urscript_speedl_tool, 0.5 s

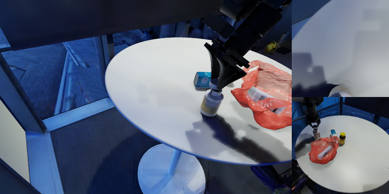R 221 255 384, -49 87 -6, -12 0 99, 36. Camera 371, 2 64 77, 100 -4 0

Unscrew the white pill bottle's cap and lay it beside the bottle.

speedl(in_tool([0.030, -0.006, -0.062, -0.14, 0.00, 0.25]), a=5)
rq_move(255)
